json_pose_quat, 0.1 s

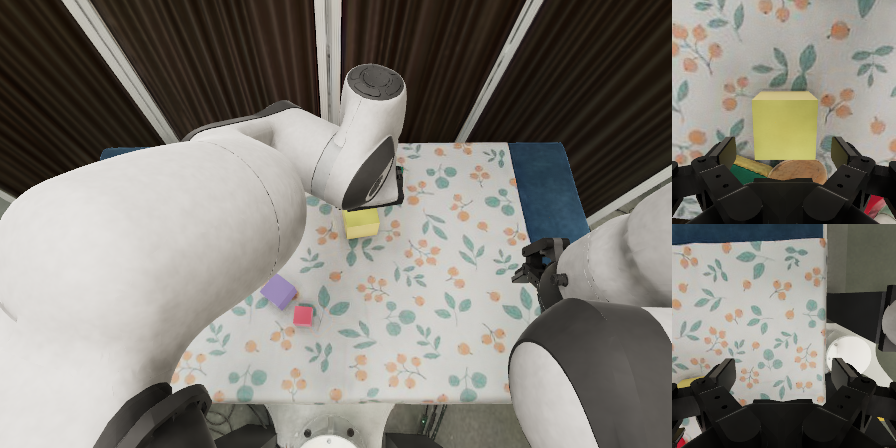R 326 -245 306, -1 -1 -100, -100 -2 1, 85. L 574 -43 111, 1 0 -100, -20 98 0, 85. Camera 242 -17 773, 39 3 -92, 5 -100 -2
{"right": {"position": [0.326, -0.245, 0.306], "rotation": [0.009, 0.713, -0.701, 0.001], "gripper": 0.085}, "left": {"position": [0.574, -0.043, 0.111], "rotation": [0.003, -0.103, 0.995, 0.000], "gripper": 0.085}}

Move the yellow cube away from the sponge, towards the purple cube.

{"left": {"position": [0.575, -0.044, 0.107], "rotation": [-0.002, -0.097, 0.995, 0.001]}}
